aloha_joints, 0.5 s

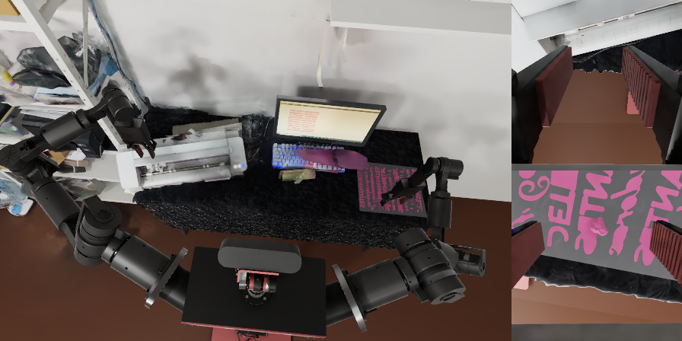R joints -100 60 132 -99 49 112 -14, 424 -582 35, 0 0 -100, 21 -98 0, 81. L joints 26 18 -41 -100 -95 95 -50, 442 483 261, 0 0 -100, -1 -100 0, 39. Camera -160 6 1352, 46 3 -89, 9 -100 2
[0.451, 0.322, -0.711, -1.745, -1.666, 1.651, -0.873, 0.46, -1.740, 1.042, 2.312, -1.729, 0.847, 1.948, -0.250, 0.95]

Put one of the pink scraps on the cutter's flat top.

[0.451, 0.322, -0.711, -1.745, -1.666, 1.651, -0.873, 0.47, -1.735, 1.042, 2.301, -1.708, 0.843, 1.932, -0.257, 0.76]
